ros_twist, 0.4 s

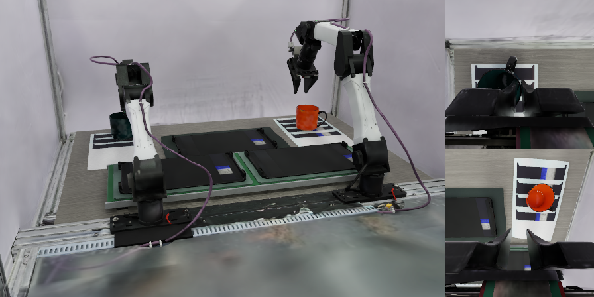R 496 -298 188, 52 1 -86, 0 -100 0, 37. L 648 323 77, 75 0 -66, 0 -100 0, 8. Camera -914 343 565, 90 -22 -38, -24 -97 0

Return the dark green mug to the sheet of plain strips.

right_twist: {linear: {x: 0.000, y: 0.000, z: 0.000}, angular: {x: 0.00, y: 0.00, z: 0.00}}
right_gripper: {position: 0.038}
left_twist: {linear: {x: -0.001, y: 0.000, z: 0.000}, angular: {x: 0.00, y: 0.01, z: -0.01}}
left_gripper: {position: 0.038}
